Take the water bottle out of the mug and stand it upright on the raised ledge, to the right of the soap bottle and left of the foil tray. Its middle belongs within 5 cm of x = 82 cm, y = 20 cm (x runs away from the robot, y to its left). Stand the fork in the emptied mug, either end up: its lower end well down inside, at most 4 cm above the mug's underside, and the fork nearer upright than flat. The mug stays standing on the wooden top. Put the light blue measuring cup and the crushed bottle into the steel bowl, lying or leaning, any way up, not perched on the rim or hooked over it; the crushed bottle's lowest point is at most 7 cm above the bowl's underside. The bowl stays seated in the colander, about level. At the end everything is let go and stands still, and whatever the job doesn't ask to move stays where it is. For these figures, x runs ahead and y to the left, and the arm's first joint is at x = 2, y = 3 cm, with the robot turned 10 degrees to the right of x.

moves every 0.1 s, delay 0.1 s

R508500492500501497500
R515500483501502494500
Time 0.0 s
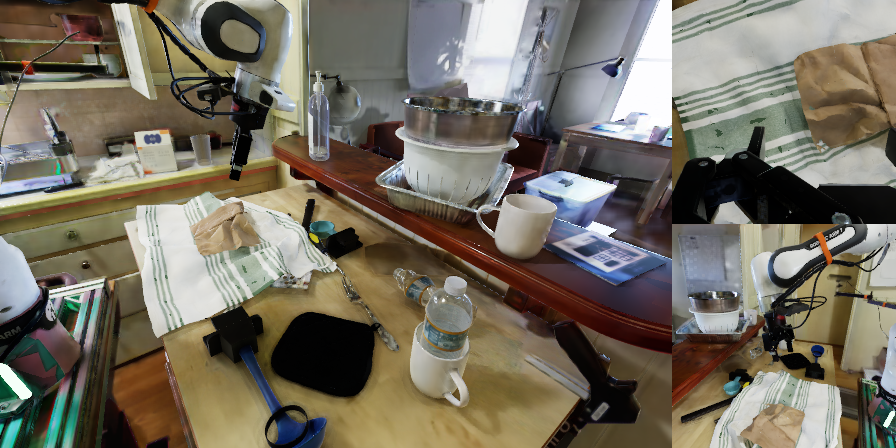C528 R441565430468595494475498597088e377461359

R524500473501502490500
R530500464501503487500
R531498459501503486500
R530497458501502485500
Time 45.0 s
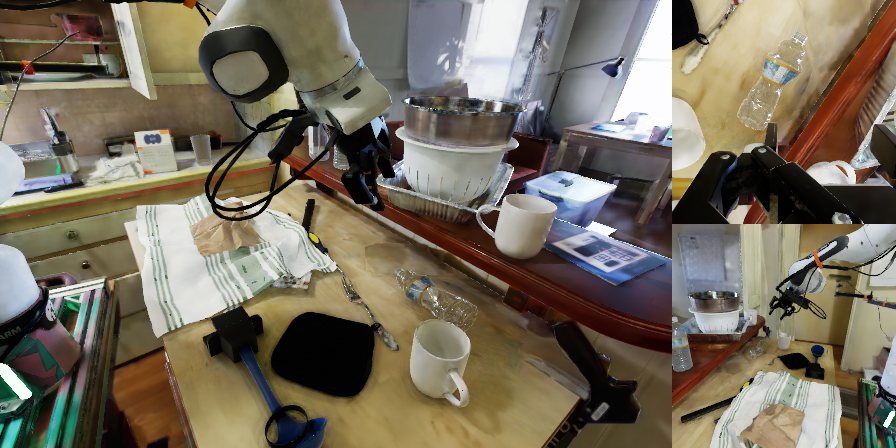C528 R521556380544585530535453581071e383462352

R521546489508518507500
R527543492508518506500
R532541495508517506500
R535540496507516505500
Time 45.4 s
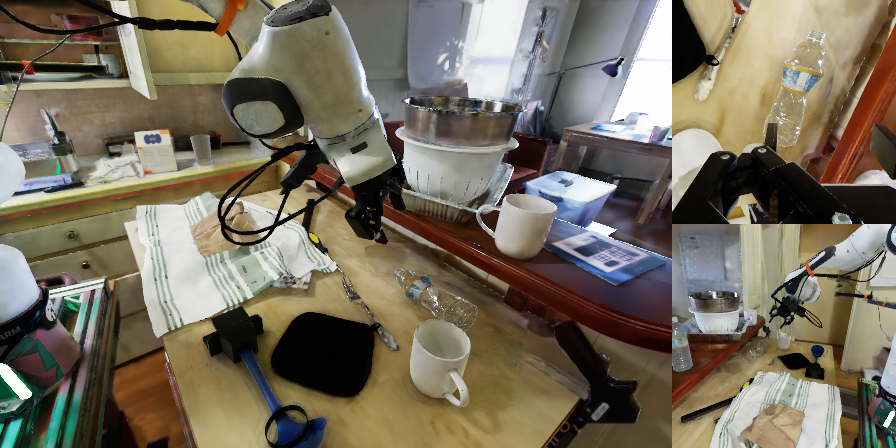C528 R526569377541586530551451570071e394465354

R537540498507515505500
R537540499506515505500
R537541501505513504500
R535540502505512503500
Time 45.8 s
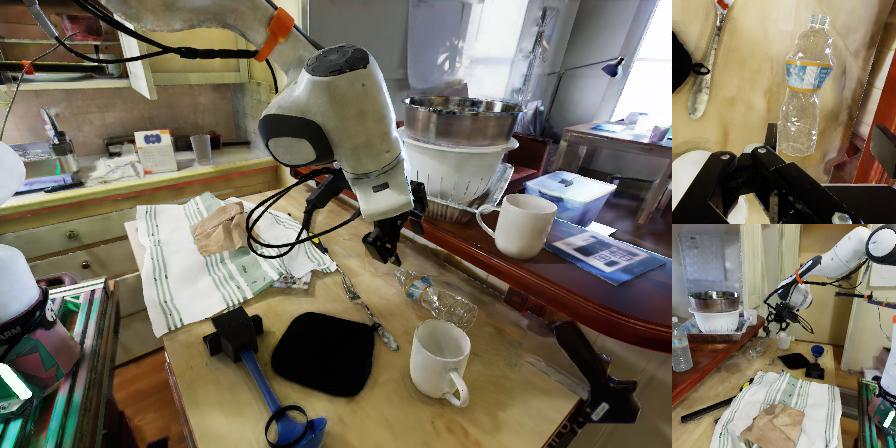C528 R535580378539587530563451560071e407470356

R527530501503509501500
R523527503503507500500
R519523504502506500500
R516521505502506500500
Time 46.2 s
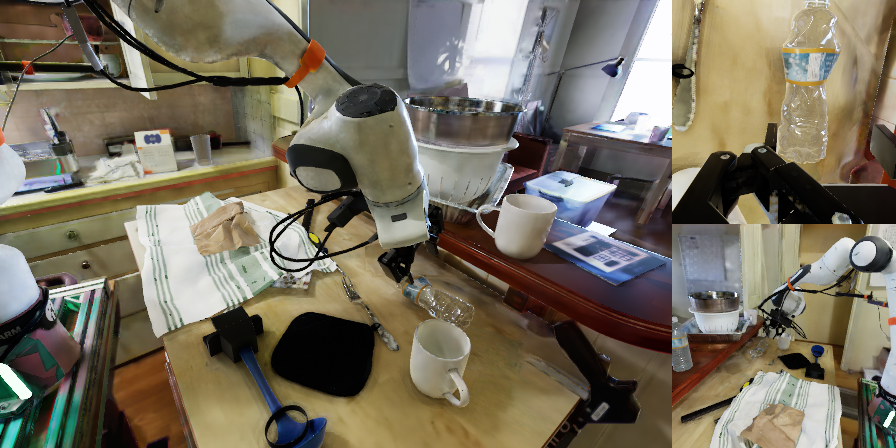C528 R542590378539587530567451555071e416477358

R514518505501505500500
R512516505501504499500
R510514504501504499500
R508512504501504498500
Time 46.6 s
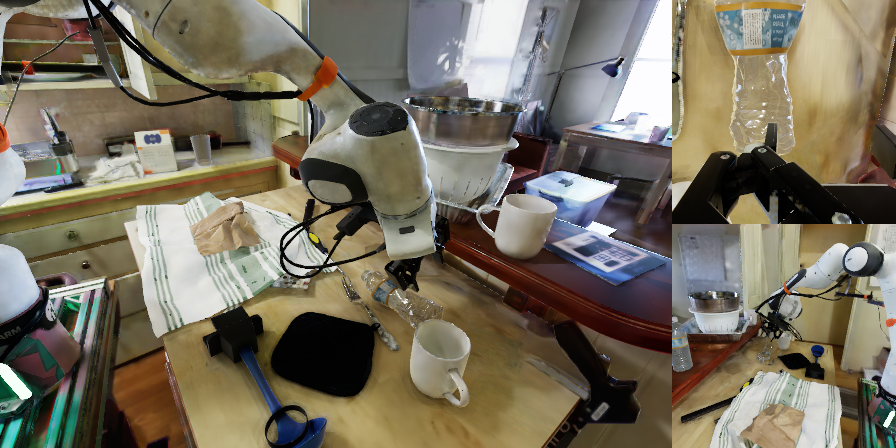C528 R545594380538587530569451554071e420479359

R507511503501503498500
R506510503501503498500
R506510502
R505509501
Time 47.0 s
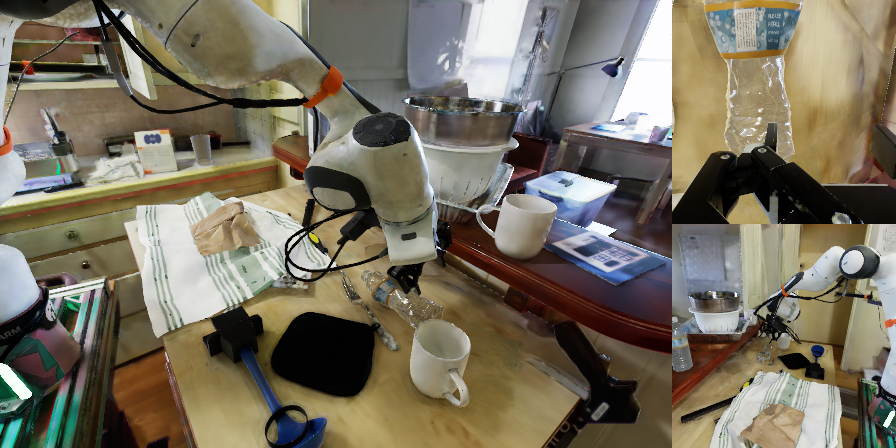C528 R546597381539587530569451553071e422481359

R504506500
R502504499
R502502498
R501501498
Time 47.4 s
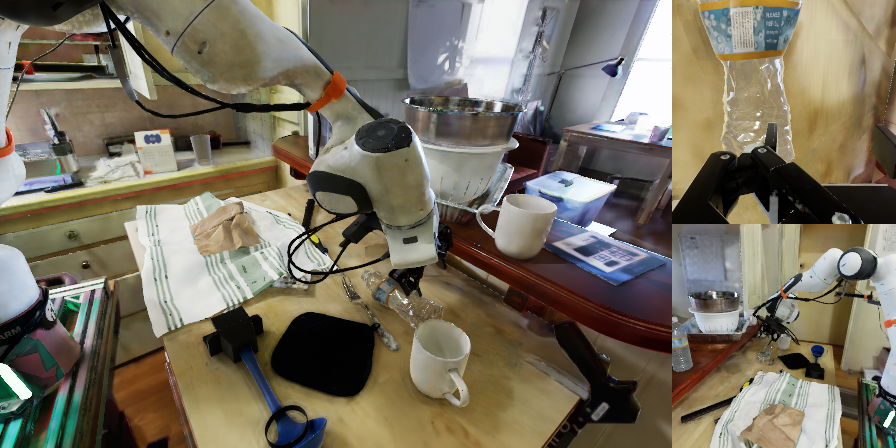C528 R547598381539587530569451553071e424483360

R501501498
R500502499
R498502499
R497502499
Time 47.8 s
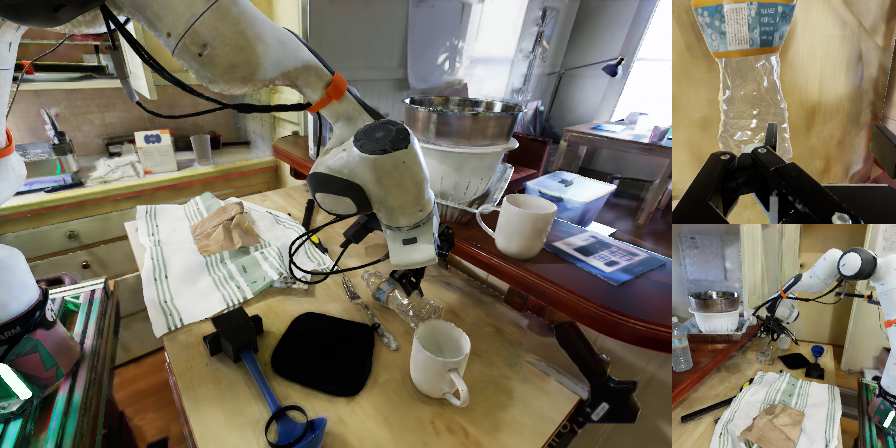C528 R548598381541586530570449551071e424483359

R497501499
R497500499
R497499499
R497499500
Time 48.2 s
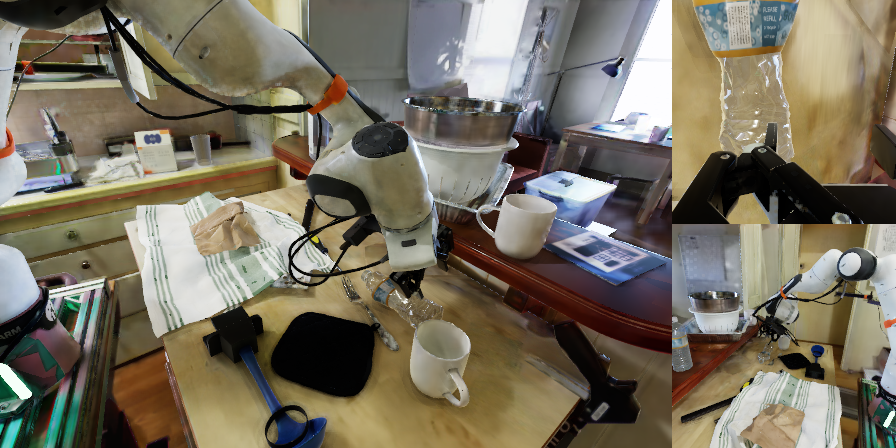C528 R547599381540587529569450552071e423483360

R498498500
R498498500
R498498500
R498498500
R494497500498500503500
R489497500495499506500
R481497500491499512505
R473497500488499517505
R469497499486499520506
R468496498485500520500
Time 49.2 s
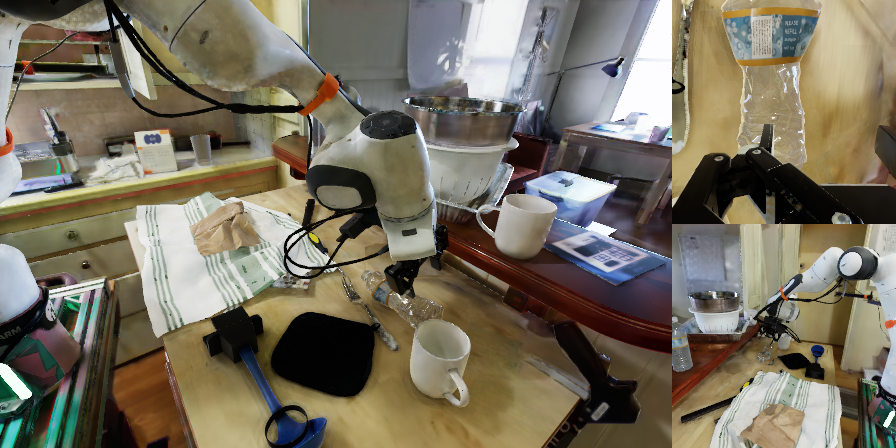C528 R542599381529593523572463558076e422481362

R477505497488501517500
R486513497490501513500
R495522496492502508500
R502528495494502505500
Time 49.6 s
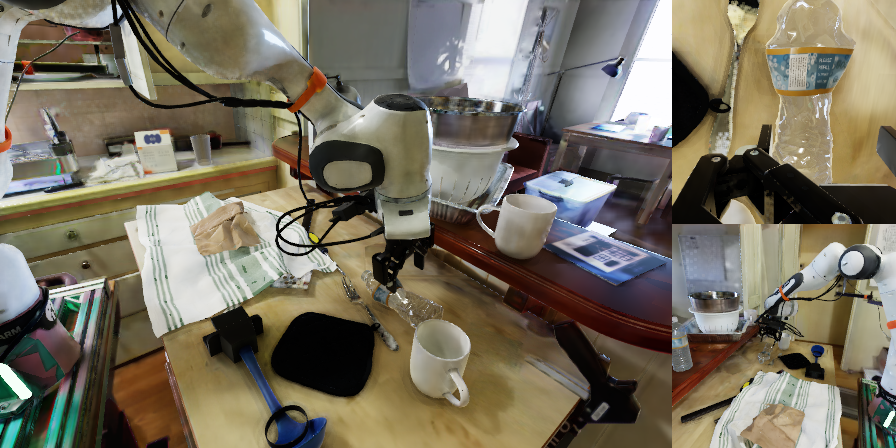C528 R534600383517597516575477562078e420481365

R506524495495502504500
R509523496495502503500
R512520497496502501500
R512519498496502501500
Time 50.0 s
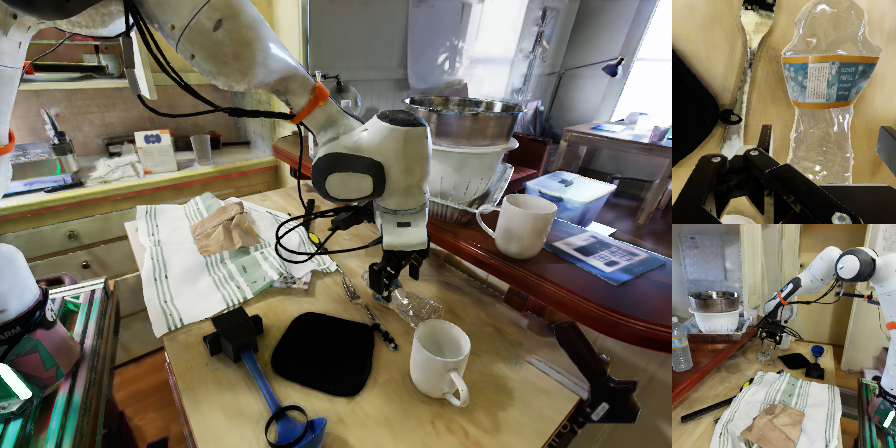C528 R533606382514598514576480562078e422483367

R512516498497502500500
R512515499497502500500
R511514500497502500500
R511514501498502500500
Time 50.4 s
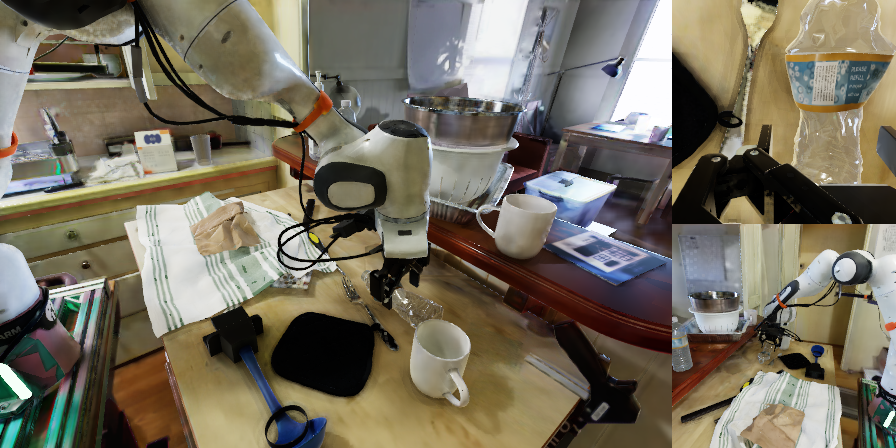C528 R534610382514598513576481563078e424485367

R511514501
R511514502
R511512502
R510509501
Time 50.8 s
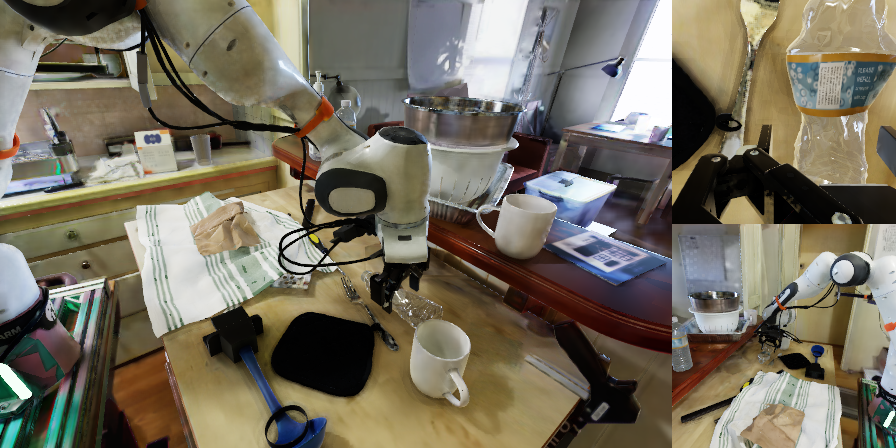C528 R534612382514598512576482563078e425486368

R510507501
R510505501
R510505501
R509505501
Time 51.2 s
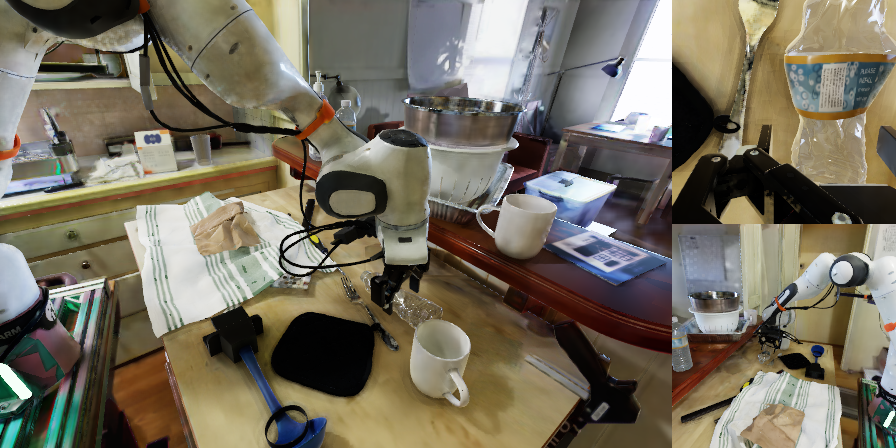C528 R535612382514598512576482563078e426487368

R508505500499502500460
R505504500499502501460
R503502499499501501460
R501501499499500501460
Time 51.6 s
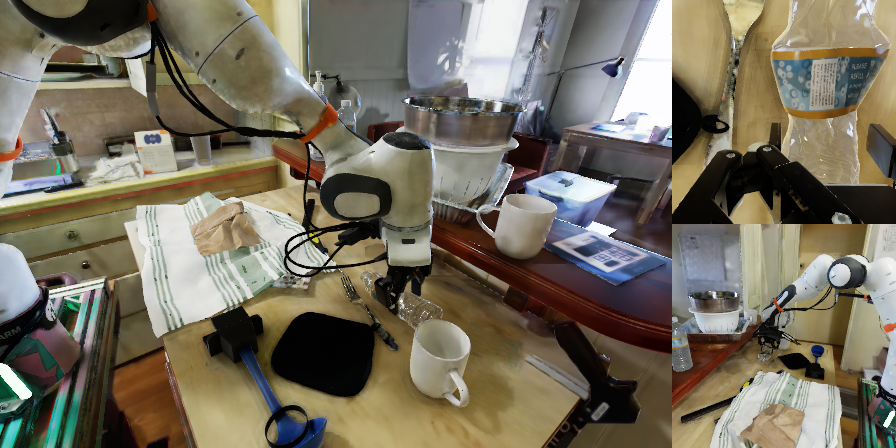C528 R538613383515598512577481561062e427488369

R497501498499500501460
R496501498499500501460
R496501498499500501460
R496501498
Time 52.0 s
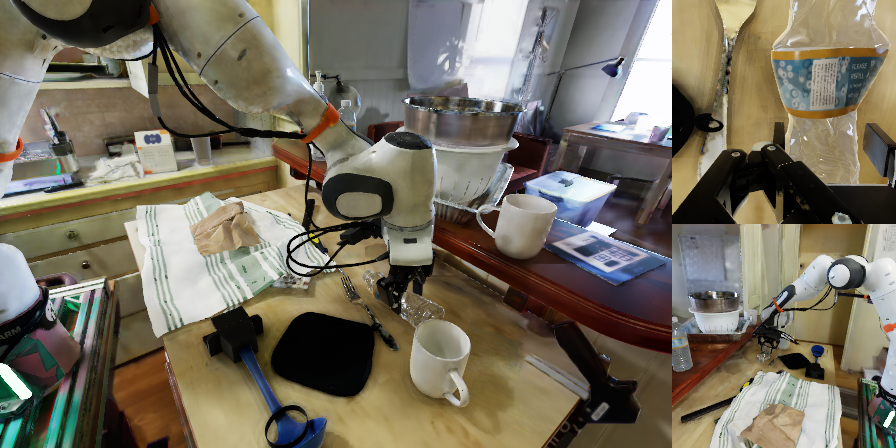C528 R538613383515598512577481561061e427489369

R496501498
R496501498
R496501498
R497501498
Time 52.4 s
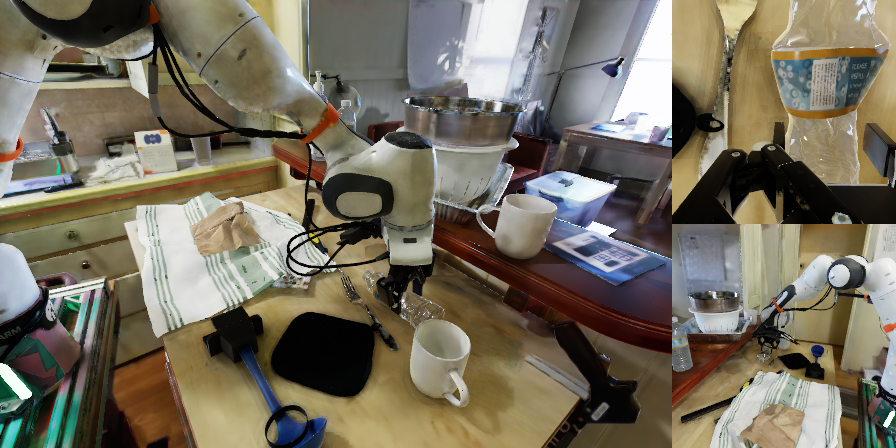C528 R538613383515598511577482561061e427489369

R497501498
R497501498
R497501499
R497501499
R497501499
R497501499
R497501499
R498501499
R498501499
R498501499
R498501499
R498501499
R498492499
R498482499
R497463499
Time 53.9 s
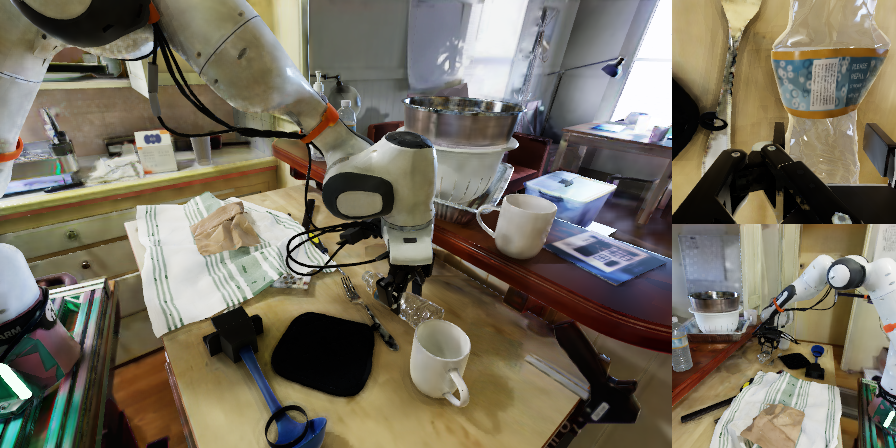C528 R537613382513599510577484561061e427488369

R498444501
R499424503
R497412504502500497490
R498430505502500497490
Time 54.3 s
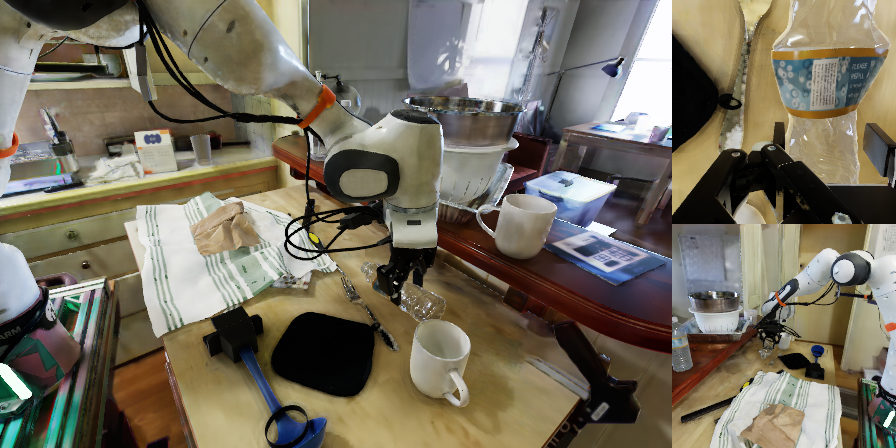C528 R536600380512599509577486562061e422483367

R494430507503499496490
R490431508503499495490
R482427512503498493490
R475421517504497490490
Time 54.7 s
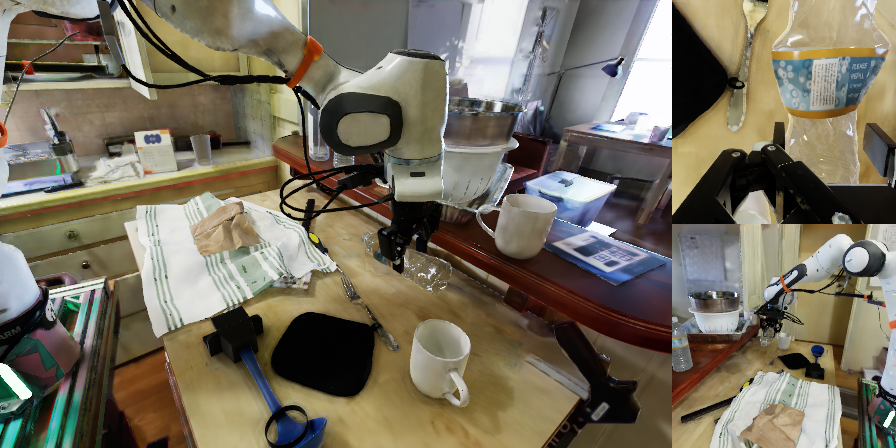C528 R534582380514599510576483562061e413475364

R467419521505497488490
R462419523506496487490
R461419523506496485490
R463420523506496484490
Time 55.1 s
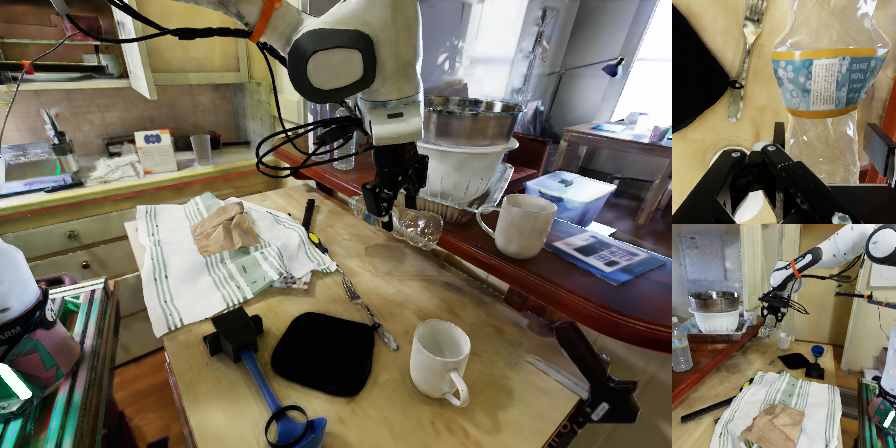C528 R525559385523596513572474565061e396466357

R468419525506495483490
R472419528506495483490
R479418532505495482490
R485418534505495482490
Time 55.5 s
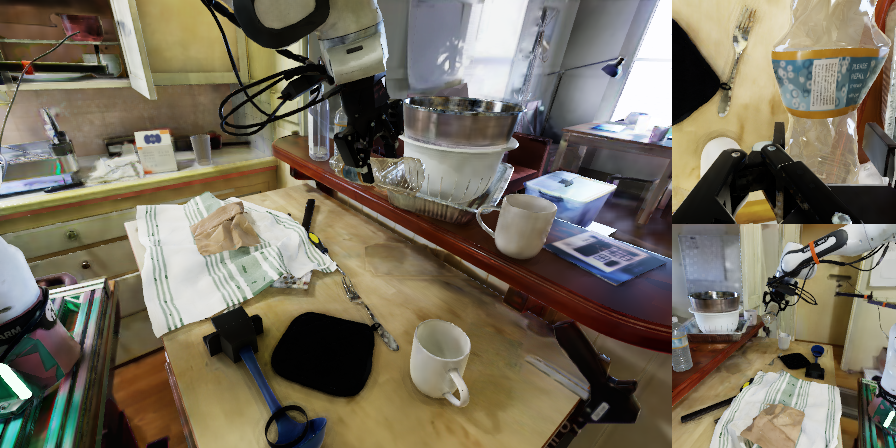C528 R517540390532593517566465567061e382462351

R492418536505494482490
R498418538505494482490
R509420540504494482490
R518421543504494481490
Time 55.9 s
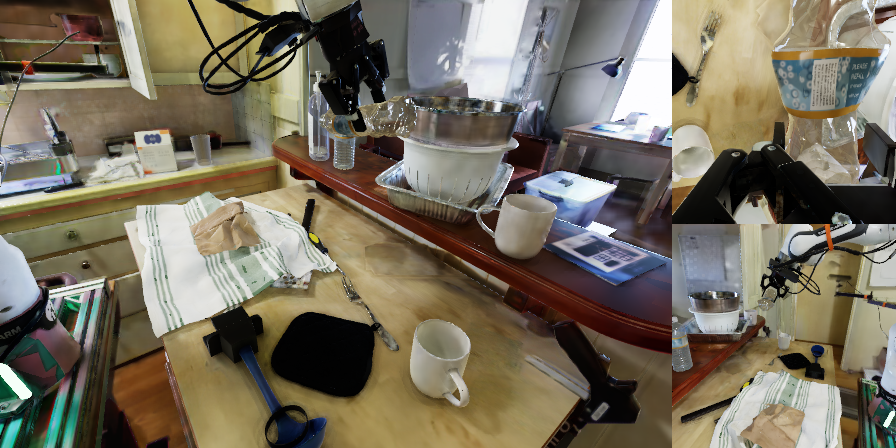C528 R514520399543587522557455569061e374461348

R527432543503495483490
R532443542503496485490
R539455540503496487490
R545463539502497488490
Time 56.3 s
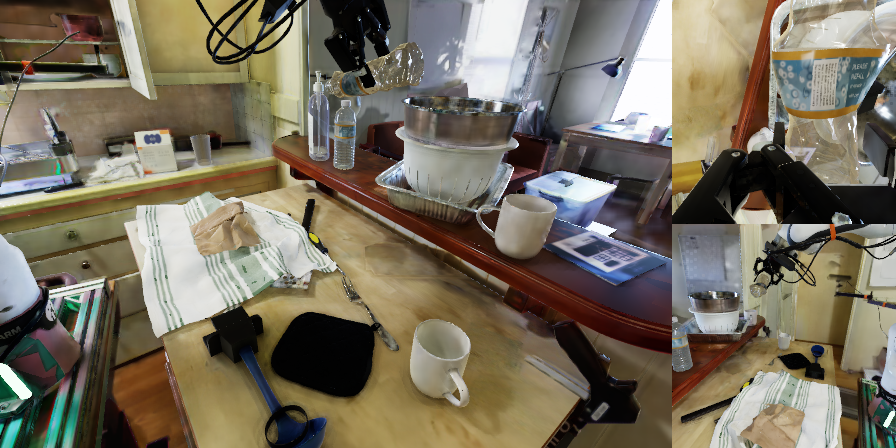C528 R520505409553581525547447571061e376461350

R549470539502497489490
R552473540502497489490
R553477540502497490490
R554479539503497490490
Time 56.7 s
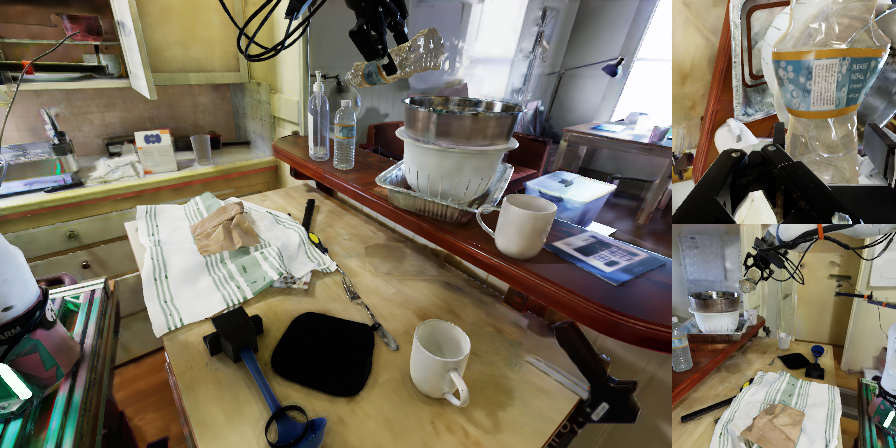C528 R530503416557578526544445571061e383462355

R554480539503497490490
R552481538503496491490
R541481533504496492490
R537480531504496492490
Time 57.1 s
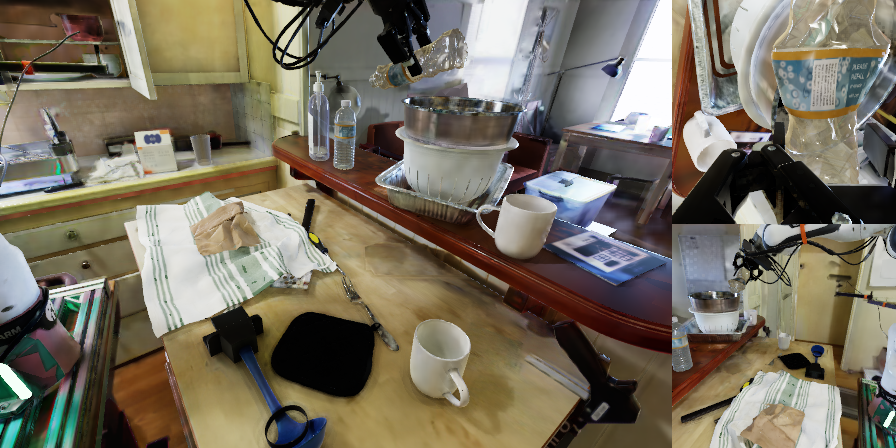C528 R541504423560576525541444572061e393465361

R534479529504496492490
R531478527504496493490
R528479526504496493490
R525480524504496494490
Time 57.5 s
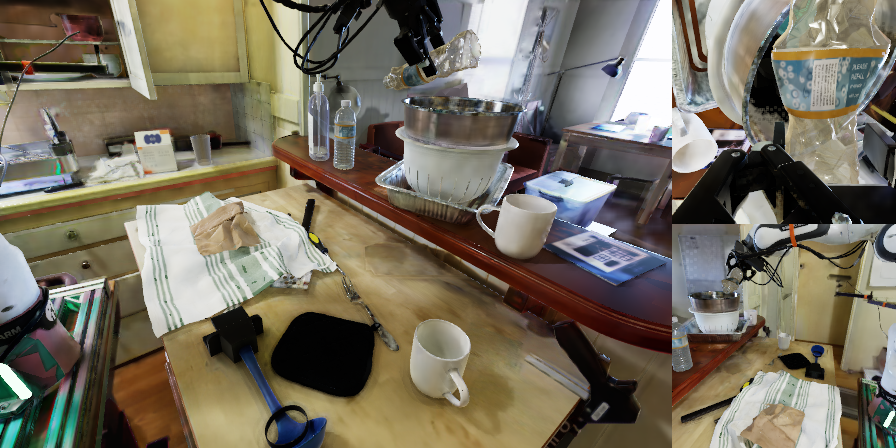C528 R548503427562574525540443572061e399468365

R522481522504496494490
R520480520504496494490
R518480519504496494490
R518480518504496494490
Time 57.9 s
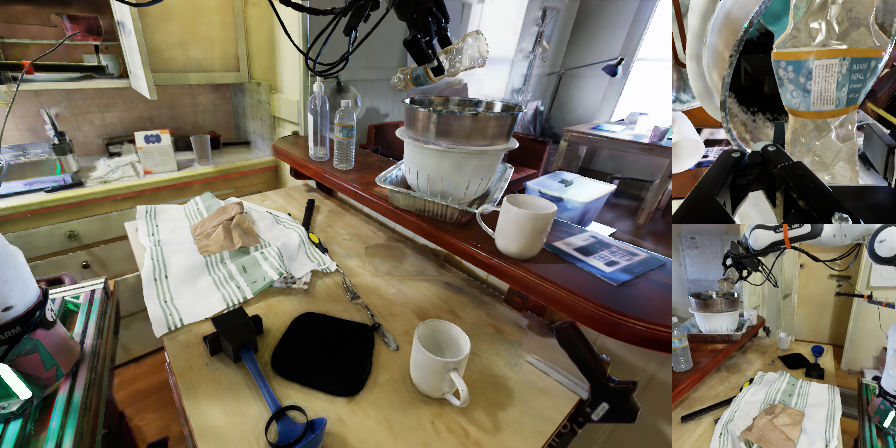C528 R552503429563574525539442572061e402470367

R517481518505496494490
R515481517505496495490
R513482515504496495490
R511481513504496495490
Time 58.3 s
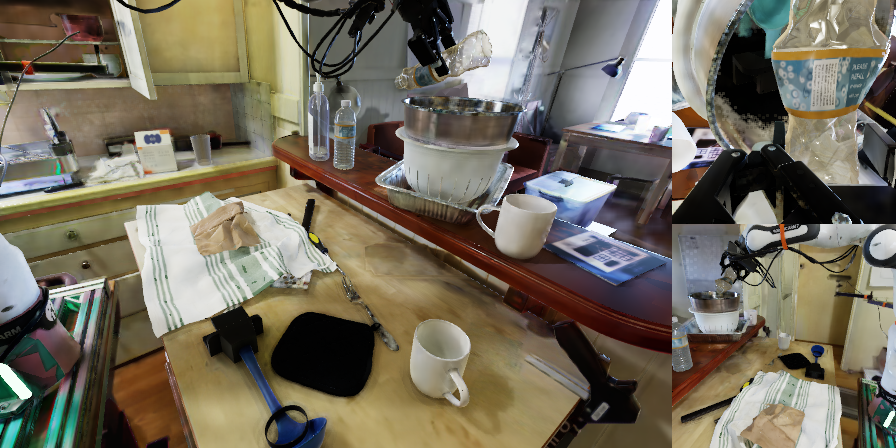C528 R554503431563573526538442572061e404471368

R510481512504496495490
R508481511504496495490
R508481511504496495490
R507484509503497496490
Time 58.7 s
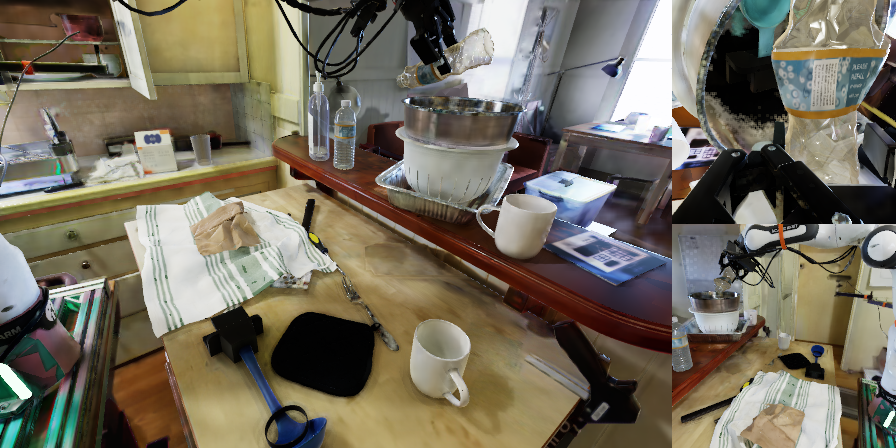C528 R555501432564571528536440571061e405472369

R505490507502498498490
R503496504
R502499502
hold
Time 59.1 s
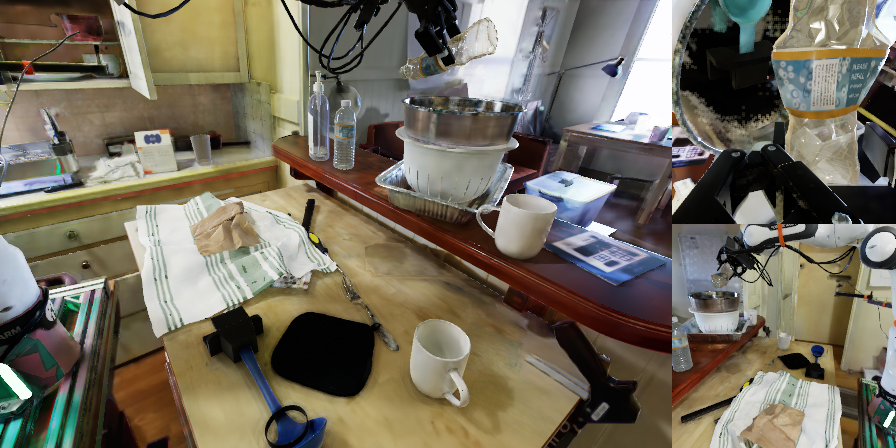C528 R557498434565569530533438571061e406472369

hold
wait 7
R507503503
R516505507
R528508512499500502490
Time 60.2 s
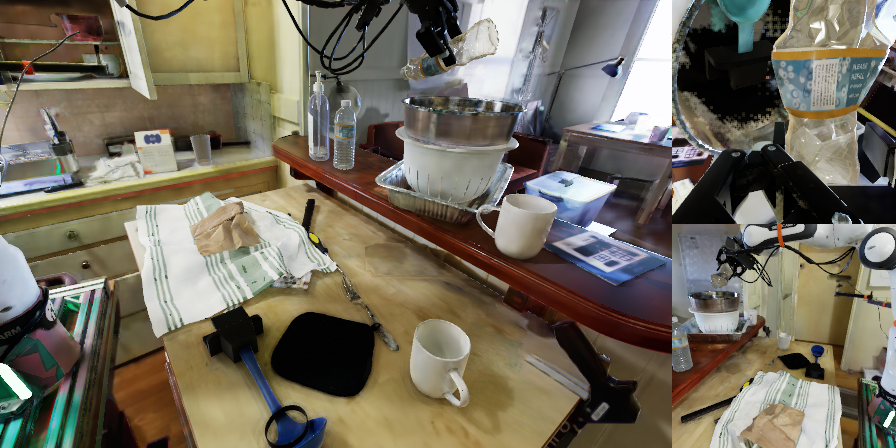C528 R558499435565569530533438571061e409475370

R537511516
R540518517498500504490
R540524517498500505490
R531532513497500506490
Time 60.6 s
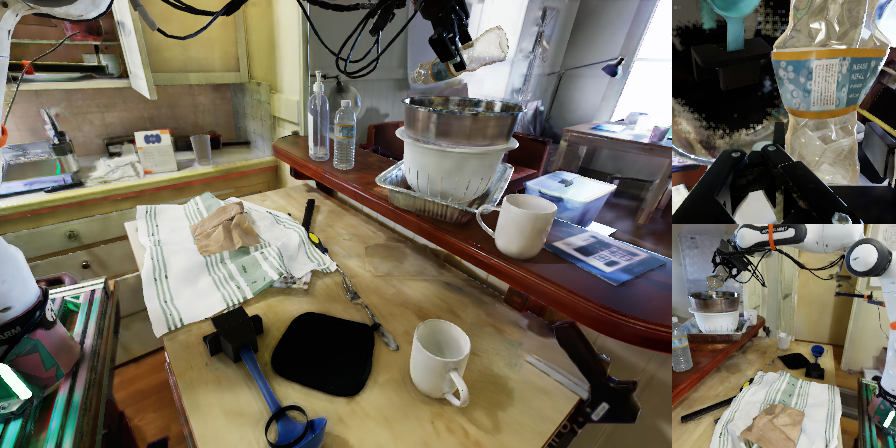C528 R566503438563572529535440571061e416481374

R522537510497500506490
R514540506497500507490
R507541504496500507490
R503538503497500507490
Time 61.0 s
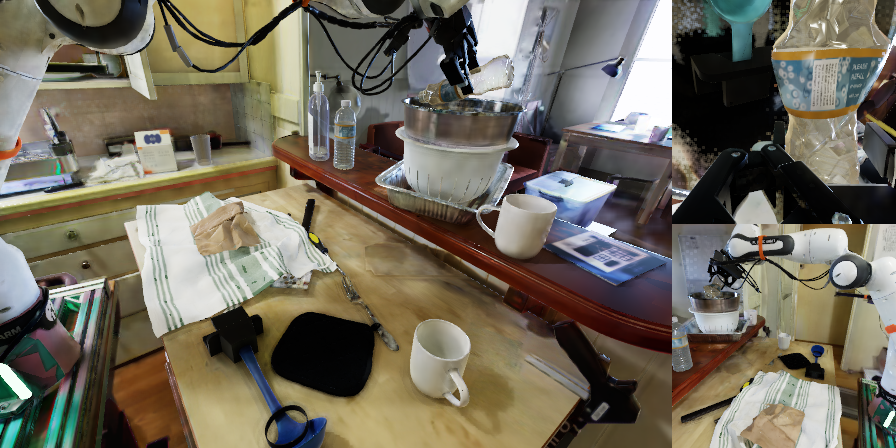C528 R571515440558577527539444573061e424489377

R501534502497500506490
R500528501497500506490
R500523500498500505490
R500518500498500504490
